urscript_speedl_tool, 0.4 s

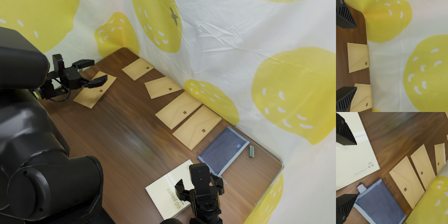R 92 764 223, -5 78 63, 99 -5 14, 95. L -293 719 707, 73 25 63, 64 3 -76, 108. Camera 838, -1 84 55, 100 1 0

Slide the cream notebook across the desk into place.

speedl(in_tool([-0.149, -0.074, -0.015, 0.56, -0.41, -0.72]), a=5) # right
rq_move(29) # right
speedl(in_tool([0.000, 0.000, 0.000, 0.00, 0.00, 0.00]), a=5) # left
rq_move(0) # left
